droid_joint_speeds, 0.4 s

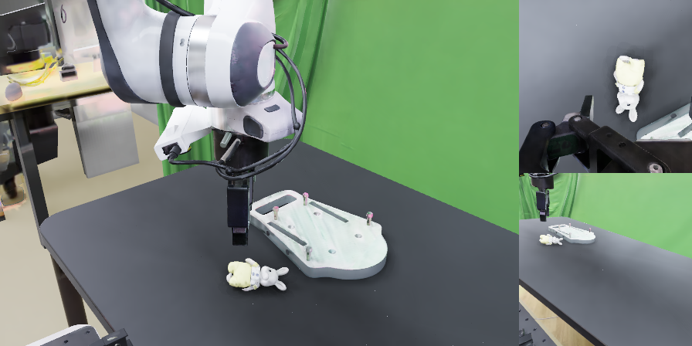R joints 4 10 28 -144 -10 153 77, 390 256 110, 0 1 -100, 61 79 0, 88. Camera 69 -237 499, 52 73 -45, 81 -58 0

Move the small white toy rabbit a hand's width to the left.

done
